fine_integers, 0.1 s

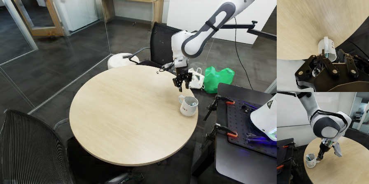R 396 -154 140, -33 23 -92, -62 -79 2, 52. Camera 404 554 741, 29 -66 -70, -92 -40 -1
39650,-15435,13981,-28060,9769,5954,5225

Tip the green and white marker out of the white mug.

40872,-14925,10077,-28344,8825,5748,5242
